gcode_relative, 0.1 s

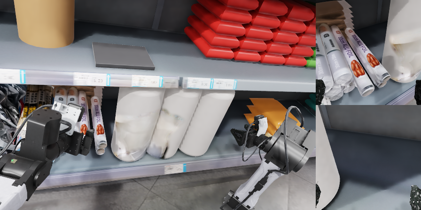R 311 -509 154, 93 25 -26, 26 -97 -2, 93. L 261 174 248, 81 -47 -35, -50 -87 0, 93. Camera -248 198 761, 71 -36 -60, -28 -93 23

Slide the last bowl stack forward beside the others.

M2
